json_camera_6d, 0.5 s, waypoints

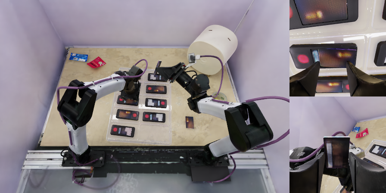R 74 -132 747, -70 -70 13, 35 -18 92, 44. L -82 13 931, 3 19 98, 99 14 -5, 48. Camera 859, 1 -48 -88
{"right": {"position": [0.074, -0.132, 0.747], "rotation": [0.620, -0.690, -0.374, 0.355, -0.179, 0.918], "gripper": 0.044}, "left": {"position": [-0.082, 0.013, 0.931], "rotation": [0.151, -0.972, 0.182, 0.988, 0.144, -0.054], "gripper": 0.048}}

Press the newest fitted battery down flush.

{"right": {"position": [0.075, -0.135, 0.743], "rotation": [0.632, -0.676, -0.379, 0.351, -0.186, 0.917], "gripper": 0.030}, "left": {"position": [-0.079, -0.002, 0.914], "rotation": [0.135, -0.976, 0.168, 0.990, 0.127, -0.057], "gripper": 0.048}}
